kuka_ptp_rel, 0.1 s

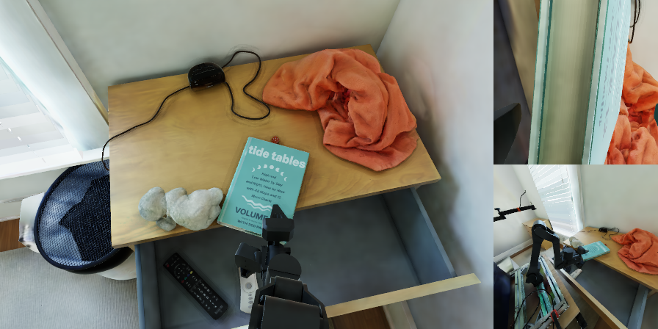R joints -15 124 20 85 -9 -93, 388 -73 15, 94 -8 -32, 32 -2 95, 86. Camera 155 2 753, 46 -2 -89, -6 -100 0

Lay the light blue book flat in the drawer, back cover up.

PTP_REL {A1 1.05, A2 -0.02, A3 0.14, A4 -0.06, A5 0.64, A6 0.30}
